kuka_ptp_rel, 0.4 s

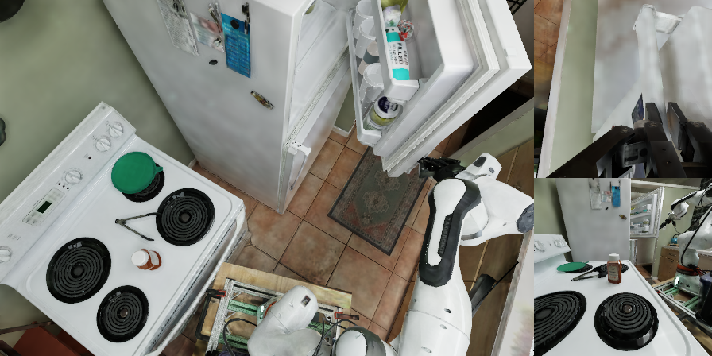R joints 60 -34 -85 -103 8 128 -63, 580 -325 336, 66 33 -68, -45 90 1, 14. Camera 101 75 1159, 34 8 -94, 23 -97 0

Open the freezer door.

PTP_REL {A1 -0.03, A2 0.17, A3 0.00, A4 0.08, A5 0.02, A6 -0.28, A7 0.19}
GRIP(30.3)
